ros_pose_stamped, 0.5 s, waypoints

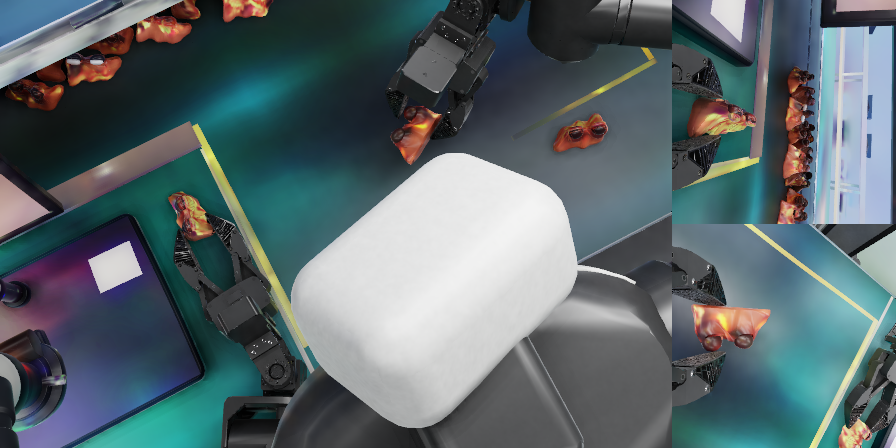R 313 -164 121, -21 34 -92, 86 51 -1, 46. L 342 158 14, 97 8 -23, 8 -100 0, 37. Camera 95 66 1165, 14 -7 -99, -46 -89 0
right_pose: {position: {x: 0.3133, y: -0.1636, z: 0.1215}, orientation: {x: -0.488, y: -0.849, z: -0.098, w: 0.178}}
right_gripper: {position: 0.0460}
left_pose: {position: {x: 0.3423, y: 0.1578, z: 0.0143}, orientation: {x: -0.785, y: -0.034, z: -0.618, w: 0.025}}
left_gripper: {position: 0.0374}

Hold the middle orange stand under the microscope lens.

right_pose: {position: {x: 0.3133, y: -0.1636, z: 0.1215}, orientation: {x: -0.488, y: -0.849, z: -0.098, w: 0.176}}
right_gripper: {position: 0.0000}
left_pose: {position: {x: 0.3449, y: 0.1542, z: 0.0123}, orientation: {x: -0.785, y: -0.027, z: -0.619, w: 0.021}}
left_gripper: {position: 0.0649}
